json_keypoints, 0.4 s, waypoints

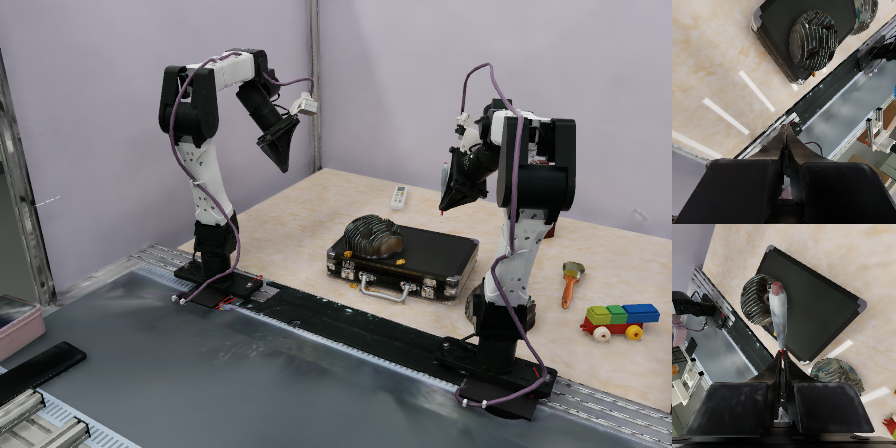R 234 -117 204, 29 67 -68, 60 -68 -42, 4. L 206 253 231, 18 -59 -79, -54 -73 43, 0. Camera -836 -459 670, 79 44 -42, 49 -87 0
{"right": {"points": [198.7, -198.0, 285.2, 226.4, -108.7, 208.9, 241.1, -125.3, 198.8]}, "left": {"points": [184.4, 324.1, 325.1, 200.1, 245.8, 235.0, 210.9, 260.4, 226.5]}}

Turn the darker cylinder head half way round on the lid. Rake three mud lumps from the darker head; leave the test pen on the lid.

{"right": {"points": [214.1, -178.9, 268.9, 237.9, -115.2, 169.5, 245.1, -132.3, 162.2]}, "left": {"points": [169.6, 325.7, 345.8, 190.6, 243.5, 260.3, 201.4, 257.8, 251.6]}}
